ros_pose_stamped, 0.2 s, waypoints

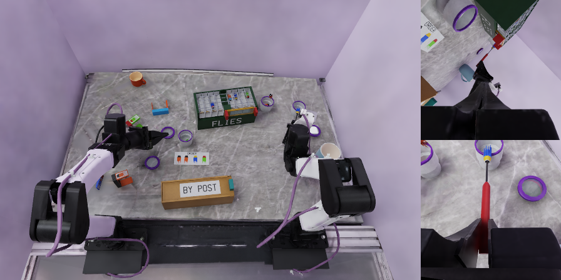R 387 -342 87, 87 -33 -36, -35 -94 1, 12. L 332 158 161, 59 -59 -55, 71 6 70, 0. Camera -164 16 965, 51 -3 -86, -1 -100 2
right_pose: {position: {x: 0.3866, y: -0.3424, z: 0.0874}, orientation: {x: 0.812, y: -0.144, z: 0.556, w: 0.105}}
right_gripper: {position: 0.0116}
left_pose: {position: {x: 0.3322, y: 0.1585, z: 0.1608}, orientation: {x: 0.685, y: 0.552, z: 0.048, w: 0.473}}
left_gripper: {position: 0.0000}

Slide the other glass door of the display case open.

right_pose: {position: {x: 0.3889, y: -0.3424, z: 0.0923}, orientation: {x: 0.807, y: -0.146, z: 0.563, w: 0.105}}
right_gripper: {position: 0.0000}
left_pose: {position: {x: 0.3323, y: 0.1586, z: 0.1609}, orientation: {x: 0.685, y: 0.552, z: 0.048, w: 0.473}}
